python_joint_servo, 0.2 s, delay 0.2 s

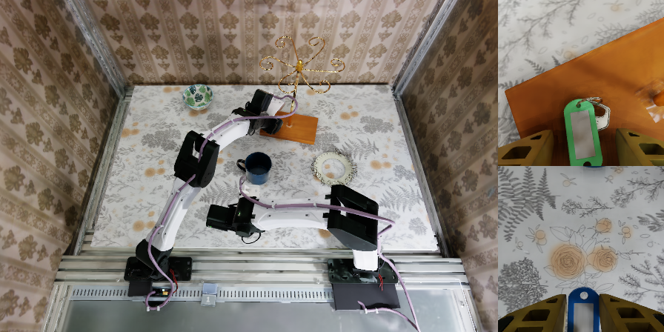R joints 76 109 76 -52 28 79, 154 30 69, 48 -5 -88, -6 -100 3, 20. L joints -35 149 123 -21 4 6, 551 -51 33, 54 -42 -73, -62 -79 0, 39. Camera -178 12 966, 49 2 -87, 2 -100 -2
right.servo_j([1.322, 1.907, 1.323, -0.915, 0.497, 1.383])
right.gripper.move(0.020)
left.servo_j([-0.609, 2.597, 2.152, -0.368, 0.075, 0.097])
left.gripper.move(0.039)

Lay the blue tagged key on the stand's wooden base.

right.servo_j([1.328, 1.857, 1.357, -0.976, 0.482, 1.382])
right.gripper.move(0.016)
left.gripper.move(0.040)
